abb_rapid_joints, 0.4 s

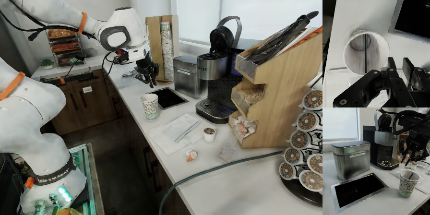R joints -38 -29 60 -143 36 139 72, 465 187 181, 25 7 -97, 94 24 26, 20. Camera 189 -540 487, 34 80 -49, 90 -44 -9
MoveAbsJ [-38.2,-29.3,60.0,-142.8,35.5,138.6,72.4], vmax, fine, tool0;
g_MoveTo 19.5;

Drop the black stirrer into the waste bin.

MoveAbsJ [-40.8,-30.2,60.8,-142.0,33.1,131.4,78.8], vmax, fine, tool0;
g_MoveTo 19.9;
